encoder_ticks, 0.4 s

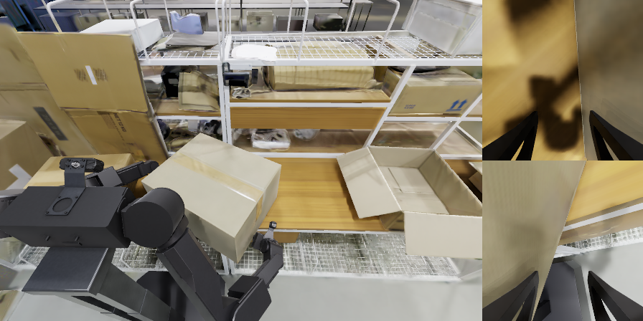R joints 33 31 -34 -75 -61 37 45, 167 -501 30, 60 26 -76, -16 -89 -42, 53. L joints 46 -9 -63 45 71 -13 -69, 471 12 37, -19 -43 -88, -55 -70 45, 56. Camera -268 -427 1014, 70 2 -71, 2 -100 -1
2427,2397,1658,1196,1356,2464,2564,53,2569,1946,1336,2560,2855,1898,1264,56

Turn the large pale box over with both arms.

2422,2387,1664,1164,1363,2443,2572,53,2560,1953,1335,2578,2853,1912,1264,57
